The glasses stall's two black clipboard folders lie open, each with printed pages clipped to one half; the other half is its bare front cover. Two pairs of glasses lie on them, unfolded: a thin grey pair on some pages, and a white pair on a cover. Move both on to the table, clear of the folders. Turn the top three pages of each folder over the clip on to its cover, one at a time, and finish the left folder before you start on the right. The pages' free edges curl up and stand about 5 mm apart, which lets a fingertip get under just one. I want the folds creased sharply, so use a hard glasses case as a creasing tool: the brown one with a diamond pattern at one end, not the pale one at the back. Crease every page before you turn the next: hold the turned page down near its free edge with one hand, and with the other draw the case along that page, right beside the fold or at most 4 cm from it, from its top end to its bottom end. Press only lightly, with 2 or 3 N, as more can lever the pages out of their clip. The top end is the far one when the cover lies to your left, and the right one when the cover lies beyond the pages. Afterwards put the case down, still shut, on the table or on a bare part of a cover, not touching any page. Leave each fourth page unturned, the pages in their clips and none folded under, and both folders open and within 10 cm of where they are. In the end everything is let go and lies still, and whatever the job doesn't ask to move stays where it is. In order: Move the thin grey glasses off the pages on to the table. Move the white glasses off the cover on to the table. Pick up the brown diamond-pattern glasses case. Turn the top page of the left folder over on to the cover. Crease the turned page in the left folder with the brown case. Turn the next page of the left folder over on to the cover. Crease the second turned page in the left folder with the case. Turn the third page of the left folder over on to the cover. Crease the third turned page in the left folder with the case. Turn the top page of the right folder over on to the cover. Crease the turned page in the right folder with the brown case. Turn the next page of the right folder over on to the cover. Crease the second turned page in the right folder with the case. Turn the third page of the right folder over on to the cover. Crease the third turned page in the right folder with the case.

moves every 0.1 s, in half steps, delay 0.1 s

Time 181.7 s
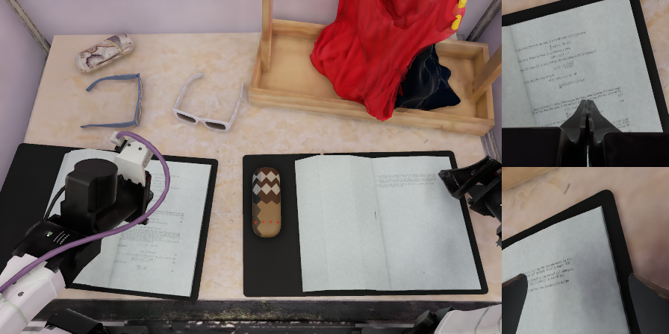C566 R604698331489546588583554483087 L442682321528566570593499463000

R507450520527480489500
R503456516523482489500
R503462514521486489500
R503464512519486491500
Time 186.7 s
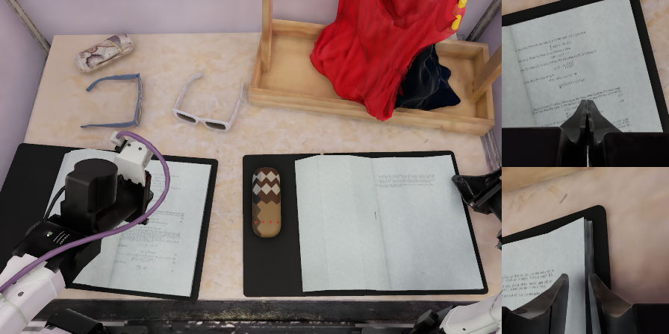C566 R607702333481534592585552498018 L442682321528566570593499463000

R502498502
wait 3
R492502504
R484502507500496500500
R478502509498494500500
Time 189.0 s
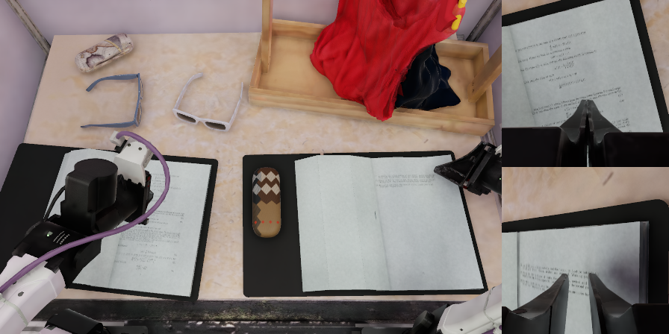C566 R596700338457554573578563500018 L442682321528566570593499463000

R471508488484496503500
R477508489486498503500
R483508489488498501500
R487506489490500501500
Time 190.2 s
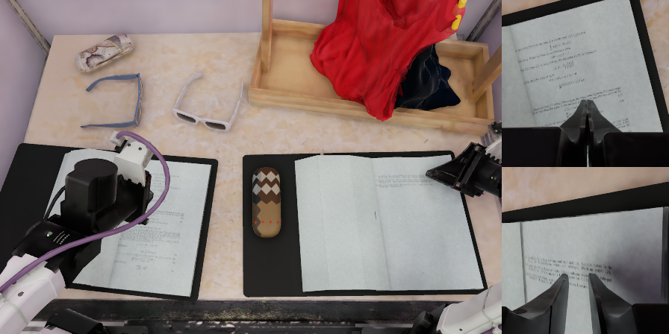C566 R592702336454558567577564497018 L442682321528566570593499463000

hold
R500496502
R500496502
R500496502
R500496502
R500496502
R502496502
R500496502
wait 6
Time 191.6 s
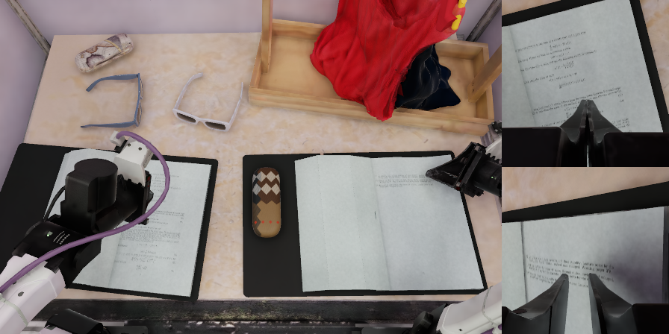C566 R592701336454558567577564497018 L442682321528566570593499463000

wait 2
R512498501508506494500
R524496499517512491500
R534496496525518489500
R542500492527522489500
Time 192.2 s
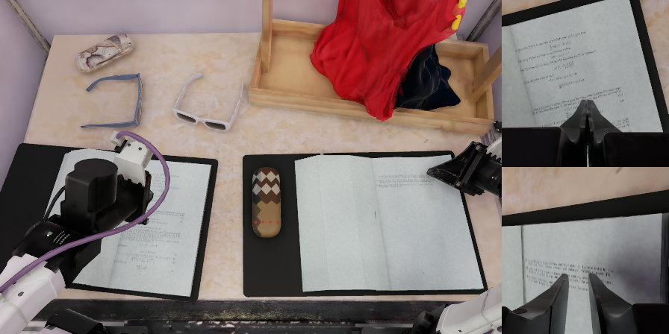C566 R592701337457556571579562499018 L442682321528566570593499463000

R554500493529524489500
R558498495531522490500
R554494497531518490500
R546492498529516489500
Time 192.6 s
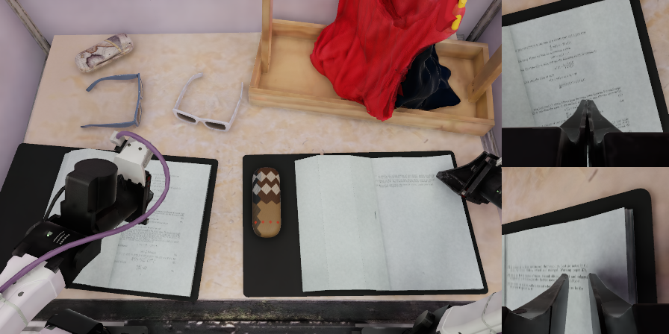C566 R599701335469550581582557497018 L442682321528566570593499463000

R538492498526512491500
R524494497518508495500
R522498497516506499500
R520502493512506499500
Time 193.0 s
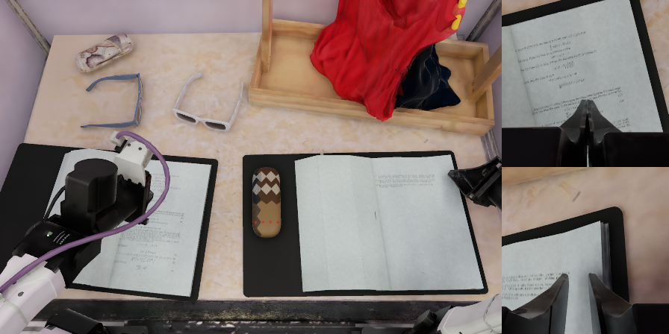C566 R604699335476542588585552498018 L442682321528566570593499463000

R519508489512508501500
R519516485510508503500
R517518485510508503500
R513520487506506504500
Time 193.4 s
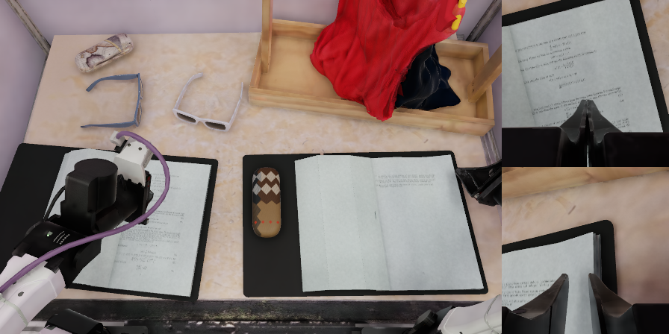C566 R608697336480536591587549499018 L442682321528566570593499463000

R505522488502504506500
R501520490500502508500
R499522488498502508500
R497526488496502508500
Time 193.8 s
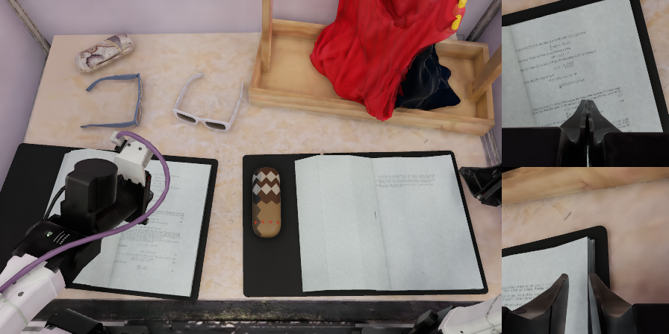C566 R609697336482533593588548500018 L442682321528566570593499463000

R497528486495502510500
R497524488496502508500
R499516490498502506500
R500504496
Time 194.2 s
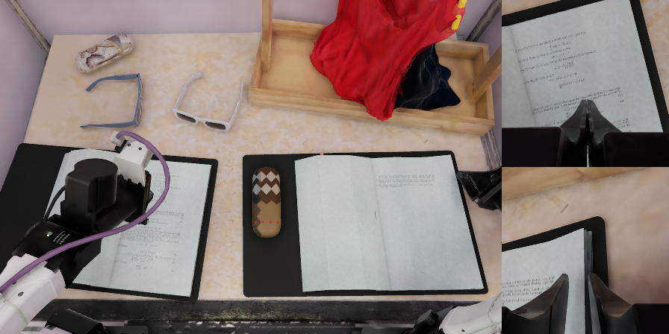C566 R609700334482534592586551498018 L442682321528566570593499463000

hold
hold
R498506500
R496512500
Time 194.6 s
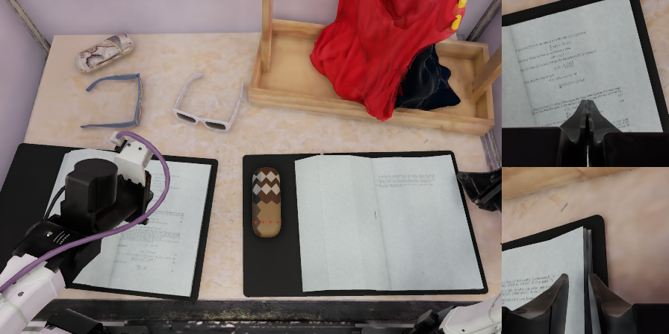C566 R609700334482533592586551498018 L442682321528566570593499463000

R496518500
R496514500
R498506502
hold
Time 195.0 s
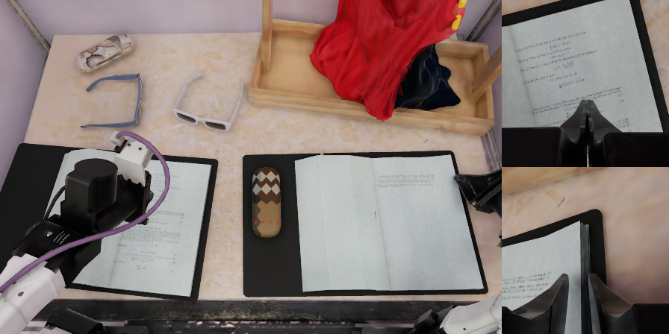C566 R608702334482534592585552498018 L442682321528566570593499463000

hold
hold
hold
hold
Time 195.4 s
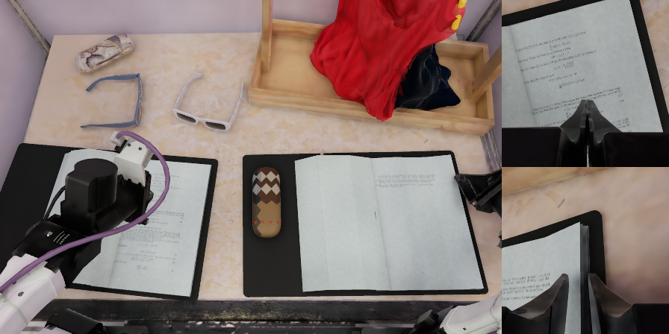C566 R608702334482533593586552498018 L442682321528566570593499463000

R500504500
hold
hold
hold
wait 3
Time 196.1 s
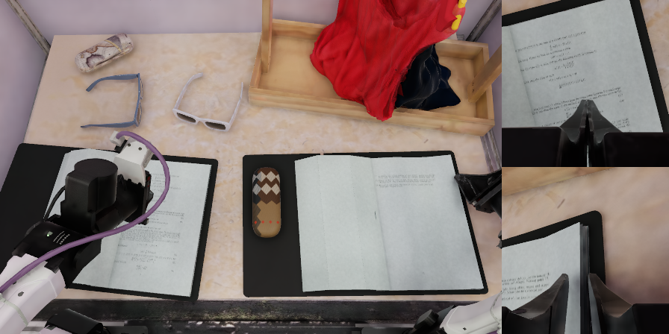C566 R608702334482533593586551498018 L442682321528566570593499463000

R492500504498498500500
R483500509498496500500
R473500513500492500500
R467500516500490500500
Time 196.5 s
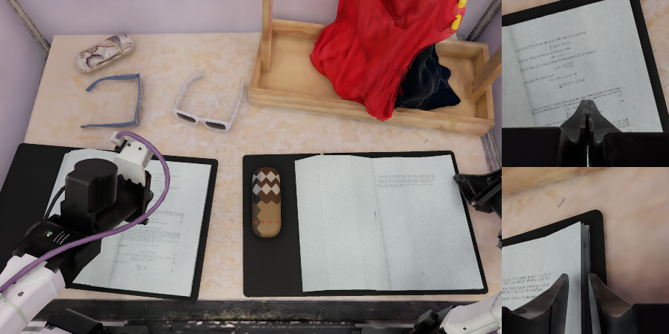C566 R608702334481533592586552499018 L442682321528566570593499463000

R477500511500492500500
R488500507
R488496505488496505500
R482490505476494509500
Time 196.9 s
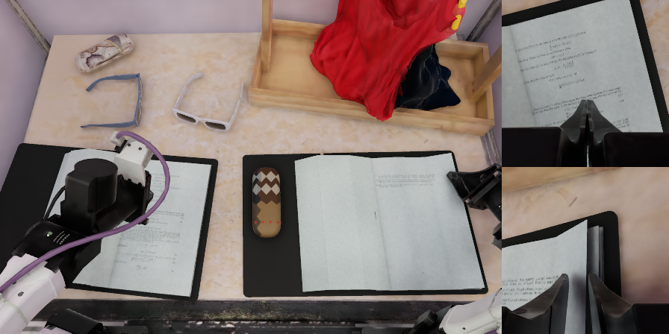C566 R605702335478533592586552502018 L442682321528566570593499463000

R476488509465488512500
R475478511463484510500
R470482504461478510500
R458496494457476514500
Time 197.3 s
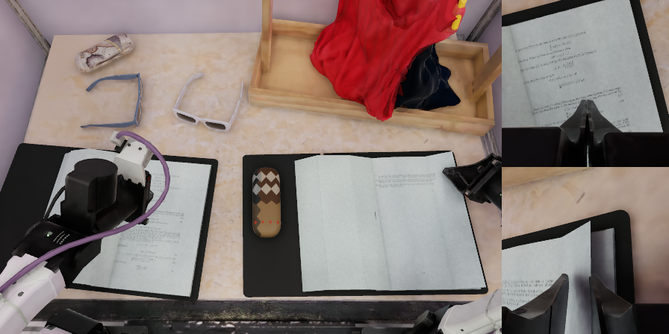C566 R602701338471543585582557499018 L442682321528566570593499463000

R453504485463478514500
R453508483469482512500
R457516480473486511500
R469514484480488507500
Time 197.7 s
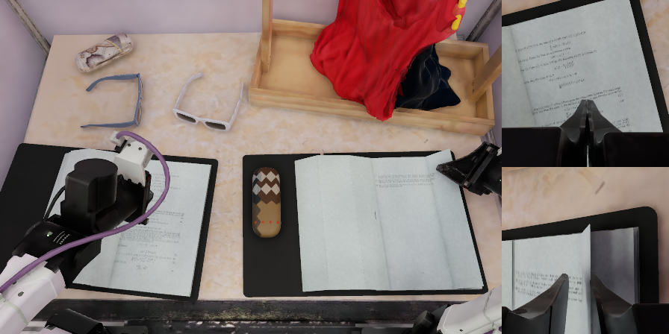C566 R597701338461552575579562498018 L442682321528566570593499463000

R476504493486490503500
R480496499490492501500
R478492501492492500500
R480492501494492500500
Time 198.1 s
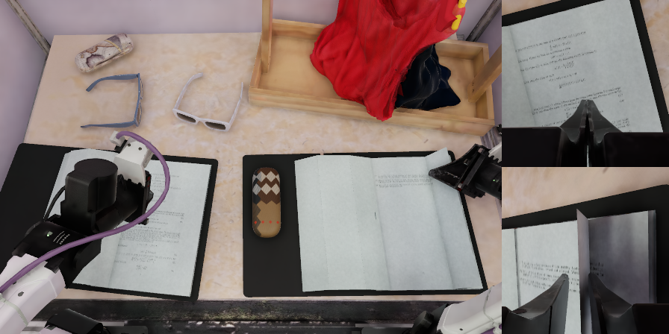C566 R594703337457556571577564496018 L442682321528566570593499463000

R484490501494492500500
R486488501496494502500
R488488501498494502500
R490490501498494500500
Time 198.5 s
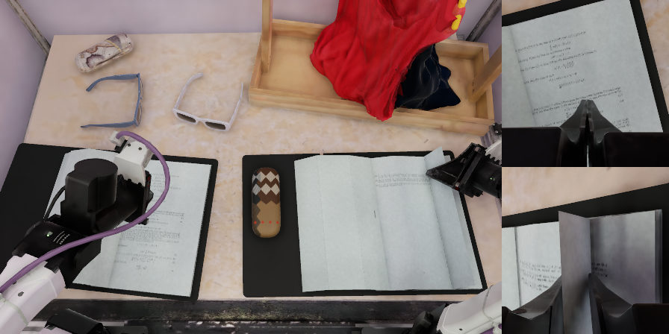C566 R592703337456558569577564496018 L442682321528566570593499463000

R492490500
R492490502
R494490502
R496492502
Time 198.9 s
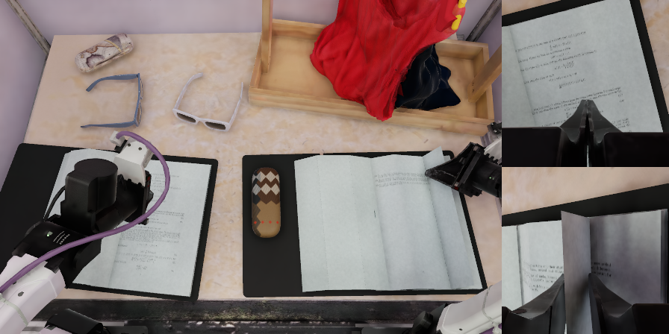C566 R592703337455558568577564496018 L442682321528566570593499463000

R498494500
R502494500
R502496500
R502494502
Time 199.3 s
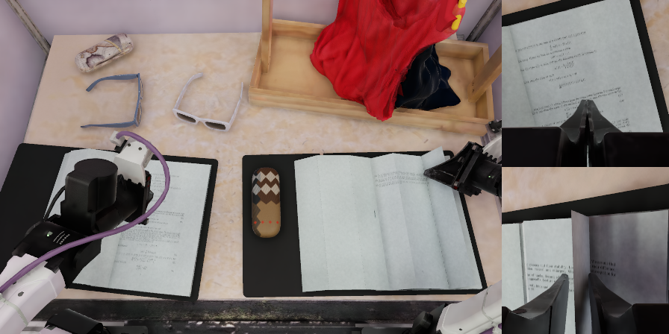C566 R591702337454559567577564497018 L442682321528566570593499463000

R502494502
R502494502
R502494502
R502494502
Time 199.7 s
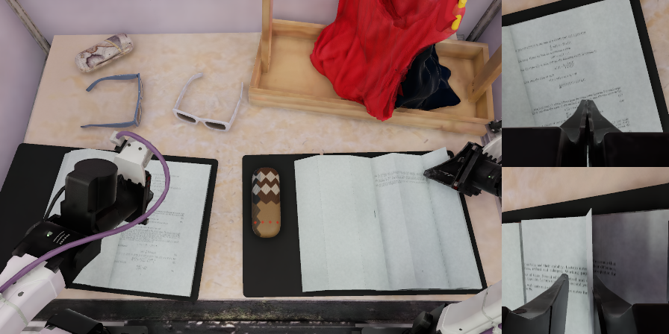C566 R591702337454559567577564497018 L442682321528566570593499463000

R502494502
R502496502
hold
hold
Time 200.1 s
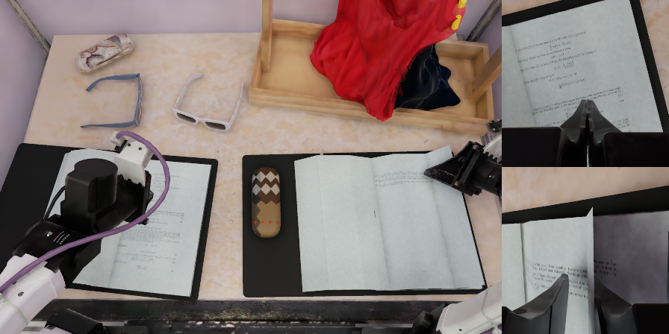C566 R591702337454558567577564497018 L442682321528566570593499463000

hold
hold
hold
R500488502500500500492
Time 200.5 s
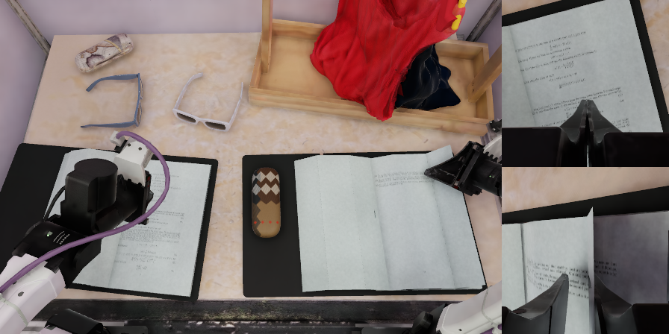C566 R591702337454558567577564497018 L442682321528566570593499463000

R500476502500500500492
R490454501500500500494
R482436501
R464424500
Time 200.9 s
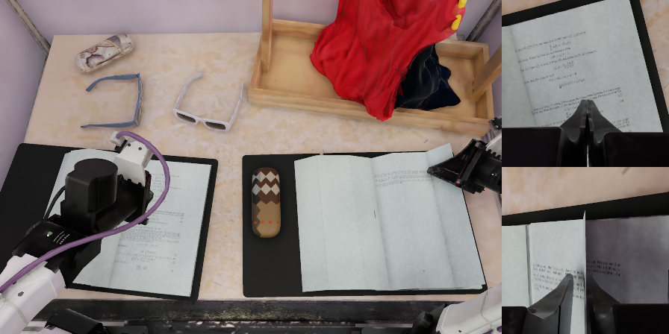C566 R591698337455558568578563499010 L442682321528566570593499463000

R452422497494502504500
R436430495492504502500
R428436492490504499500
R420454492488506495500
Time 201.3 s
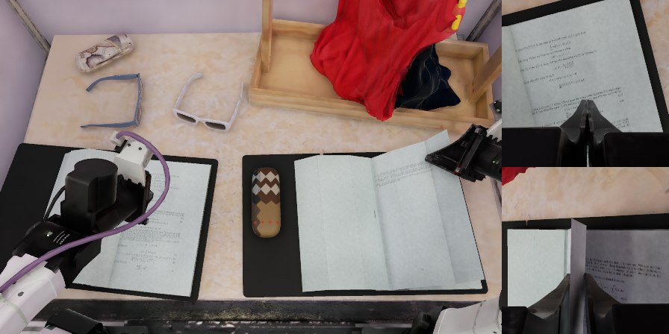C566 R584684339455556570580560503010 L442682321528566570593499463000

R417472488486508495500
R441498487484512497500
R441520485484514497500
R441530489486516493500
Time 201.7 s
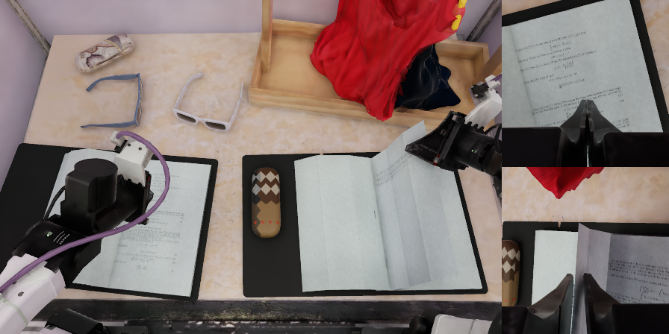C566 R571674339456557570582556506010 L442682321528566570593499463000

R448532493490514493500
R446526499495512490500
R460524508499516488500
R460528508499516488500
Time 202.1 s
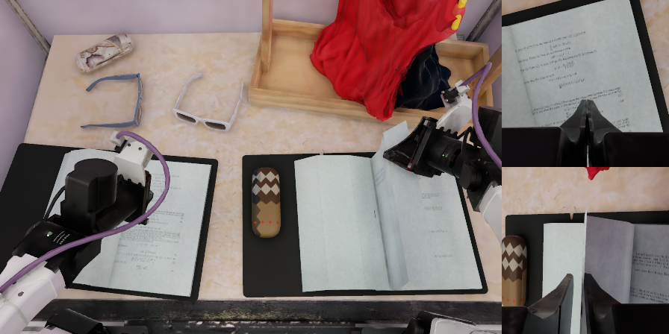C566 R559677337460561568585553503010 L442682321528566570593499463000

R474524507498514492500
R485524509498514492500
R491524510498514492500
R486526507498510492500
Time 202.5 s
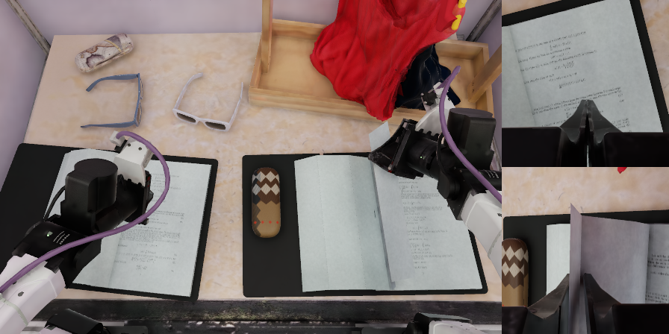C566 R553678337463562569587550502010 L442682321528566570593499463000

R484526505498508492500
R492524506498510492500
R494524506498510494500
R494524504498510494500
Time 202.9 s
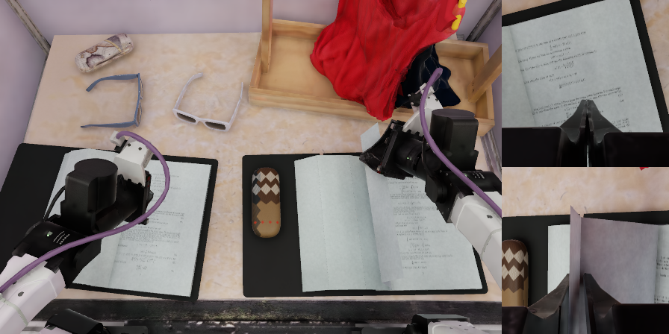C566 R549679337465564569588547502010 L442682321528566570593499463000

R492524504498510494500
R494524504498508494500
R500520504498508496500
R506520504498508498500
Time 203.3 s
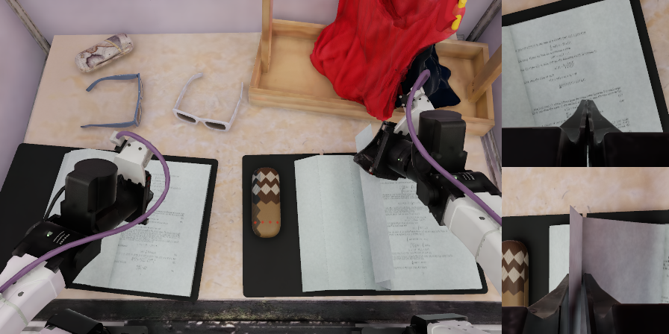C566 R547680337467564569589545501010 L442682321528566570593499463000

R510520505498508498500
R508520504498508498500
R508520502498508498500
R508520502498508498500
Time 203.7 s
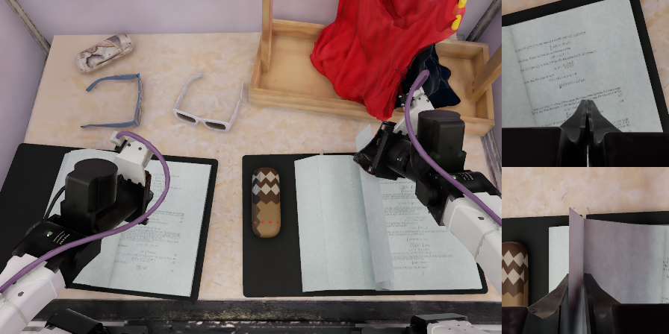C566 R547680337468564570590544501010 L442682321528566570593499463000

R506518502496506498500
R504512502
R500508504
R500506502
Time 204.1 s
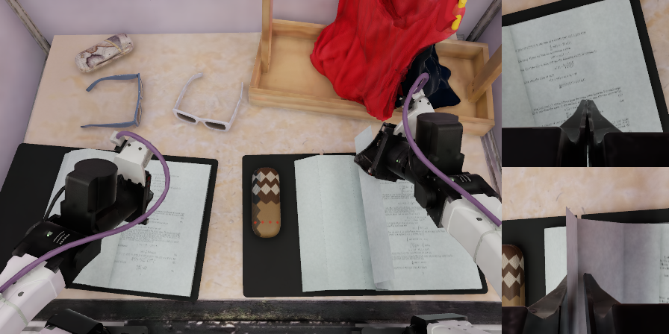C566 R548682337470565570590544498010 L442682321528566570593499463000

hold
hold
hold
hold
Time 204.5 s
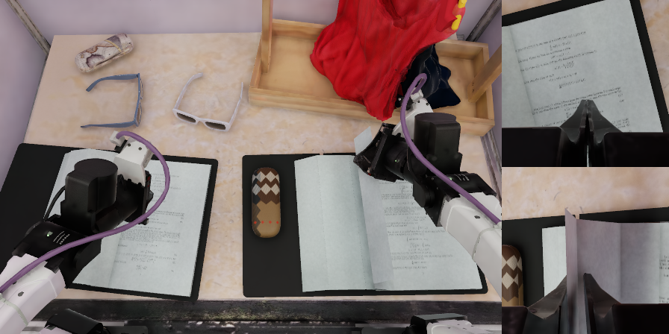C566 R548683337470565569590544498010 L442682321528566570593499463000

hold
hold
R476500501502500498540
R454504502502500494540
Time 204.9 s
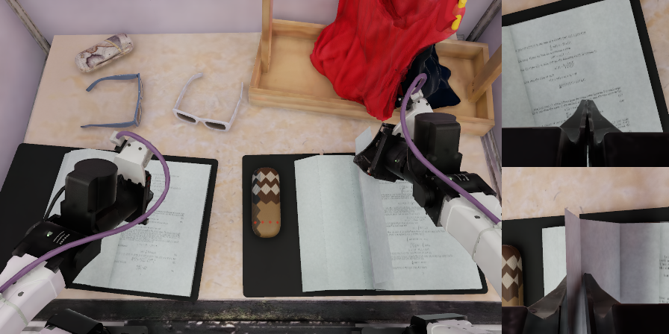C566 R547683337470566569590543497016 L442682321528566570593499463000

R432506500503500490540
R430510502505502488539
R434514506507508488534
R437518513509512490518
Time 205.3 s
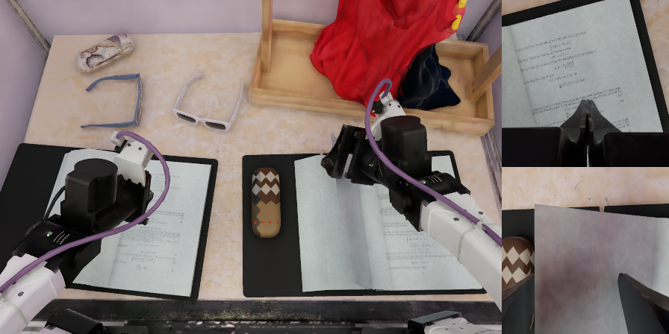C566 R536684336470567568592539502077 L442682321528566570593499463000

R433522514511514491500
R433526514511514491500
R430522504517516483500
R428516496523518475500
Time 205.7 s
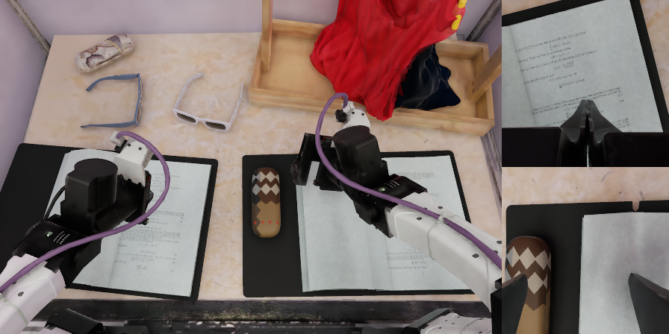C566 R523690335474568569594533503087 L442682321528566570593499463000

R423508482528518467500
R423506474530518462500
R431502472528520459500
R439496473528520461500
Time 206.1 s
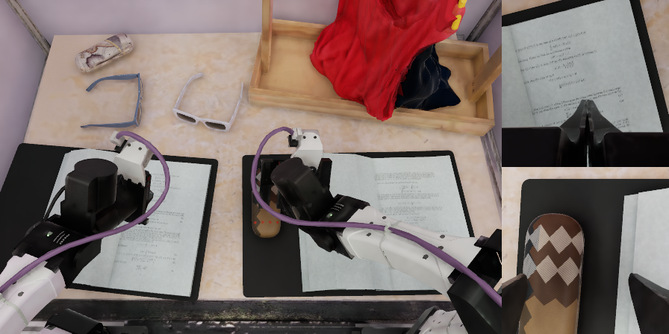C566 R506696328484565574598517507087 L442682321528566570593499463000

R469492482522520469500
R497494490515520473500
R522494501509520480500
R528494507507516484500
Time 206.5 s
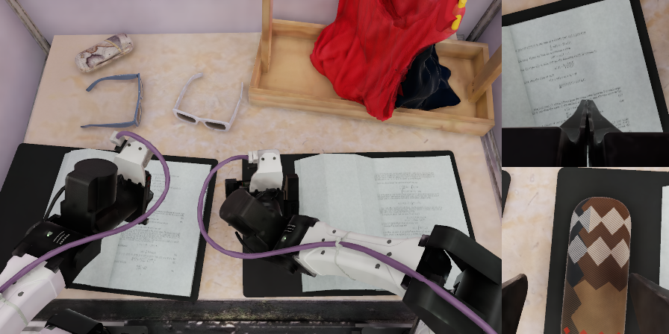C566 R496696323493559581600504506087 L442682321528566570593499463000

R528494505505512488500
R522496503503508490500
R520496503502508492500
R518496503502506492500
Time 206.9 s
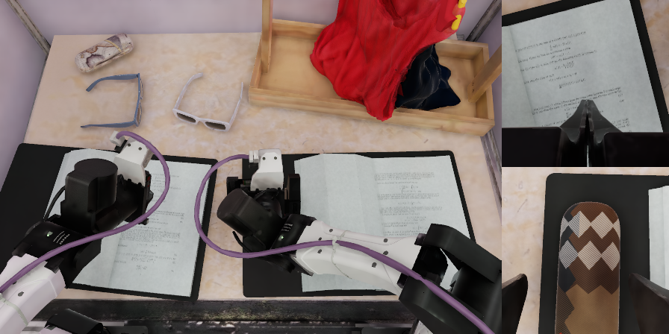C566 R497696324497558582600502502087 L442682321528566570593499463000

R514496503502506494500
R510496503
R504496502
hold
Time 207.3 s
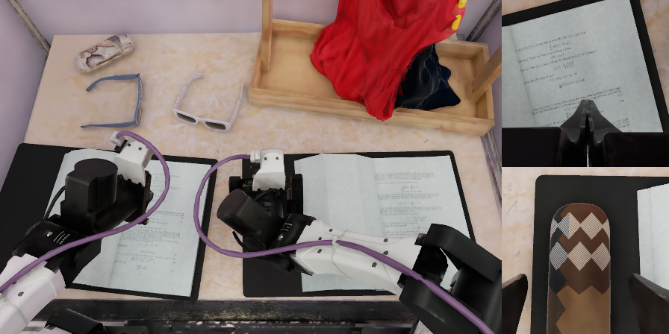C566 R499695324501557582600499500087 L442682321528566570593499463000

hold
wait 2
R498514500
R498526500
R498534500
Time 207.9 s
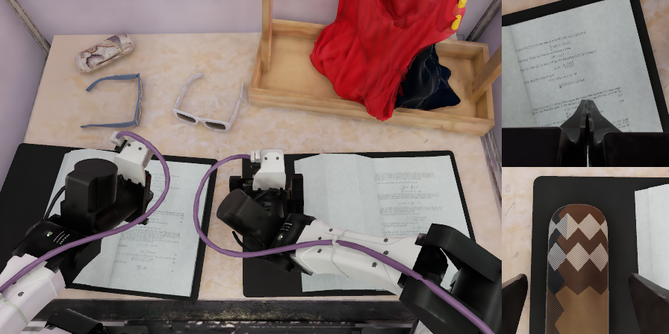C566 R499696324502557582600498499087 L442682321528566570593499463000

R498530500
R500528498
R502528498
R504532496
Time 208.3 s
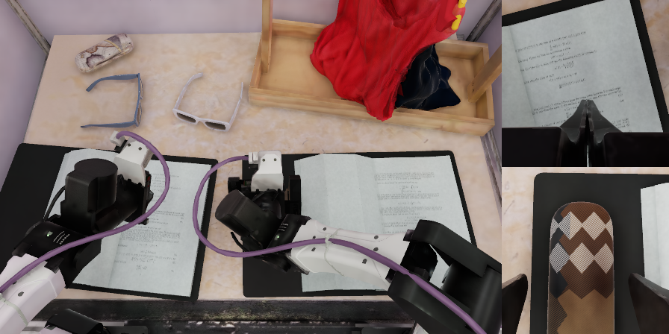C566 R499698325502557582600498499087 L442682321528566570593499463000

R506536496
R506536494
R504532496
R504526496
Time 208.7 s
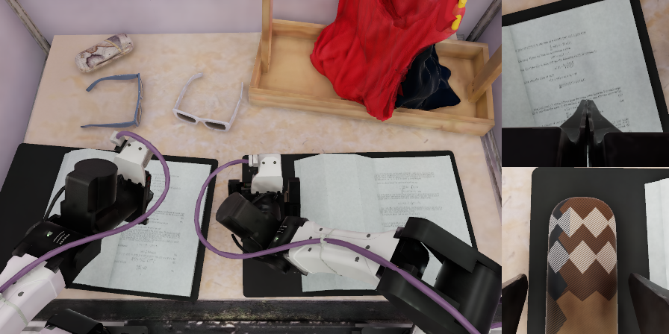C566 R499701325502557582600498499087 L442682321528566570593499463000

R504520496
R506516494
R506516494
R508516494
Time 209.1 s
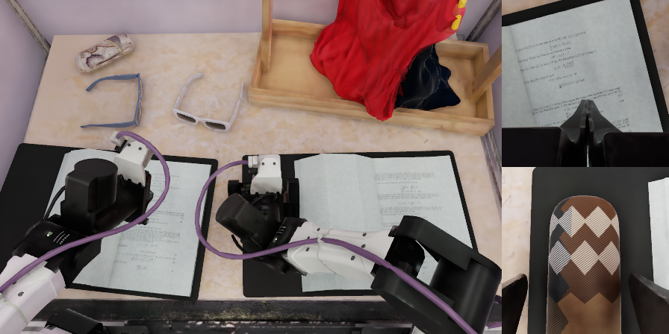C566 R498702325501556583600499499087 L442682321528566570593499463000

R506514494
R502508498
hold
hold
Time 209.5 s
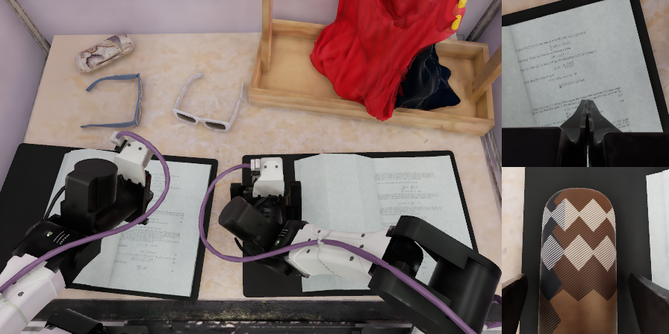C566 R499704324502557582600498499087 L442682321528566570593499463000

hold
hold
hold
R502502498498500498460
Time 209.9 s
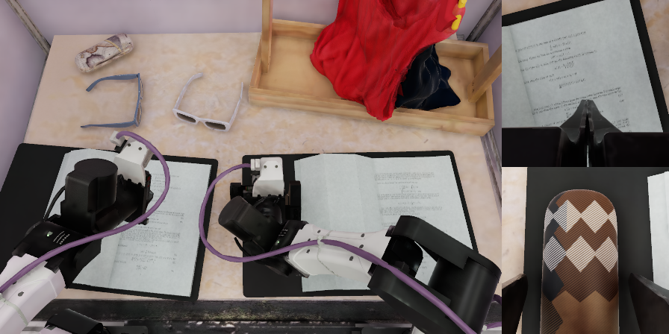C566 R499704324501556583600499499087 L442682321528566570593499463000

R502502498498500498460
R502502498498500500460
R500500498498500500460
R500500498498500500460
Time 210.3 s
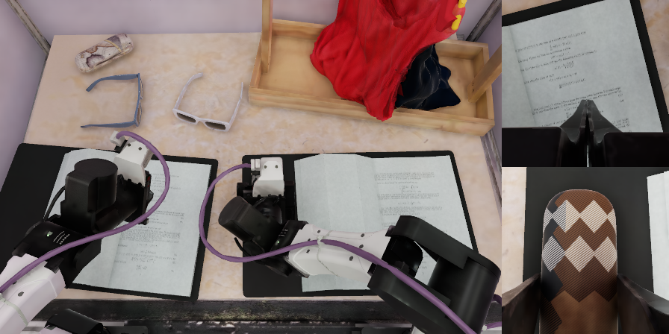C566 R499704324501556583600499499061 L442682321528566570593499463000

R500502498498500500460
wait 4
R498470498
R496442498
R496438500
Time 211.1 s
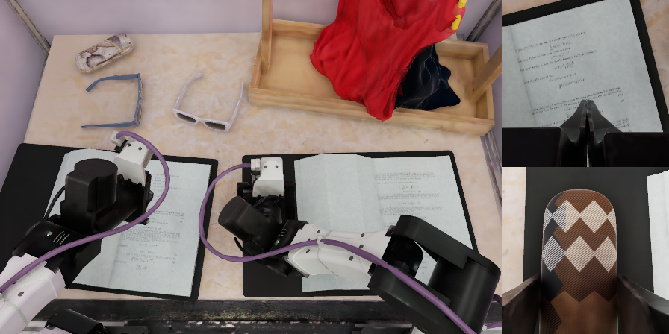C566 R499704324502557582600498499061 L442682321528566570593499463000

R492412502
R484388507506500506490
R479396509508500508490
R497404512507500510490 L530506500500506500500
